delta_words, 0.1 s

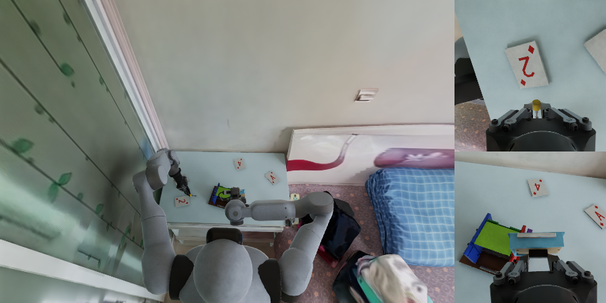R 39 1252 545, 8 82 57, 99 -12 3, 31. L -251 1348 610, 36 87 -34, 11 33 94, 13. Camera 1396, -1 83 56, 100 2 0

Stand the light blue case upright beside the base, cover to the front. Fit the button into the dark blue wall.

R left 29 up 6 away 5 cw 5 tipleft 2 close 15 L right 1 down 1 away 4 cw 6 tipright 2 close 13
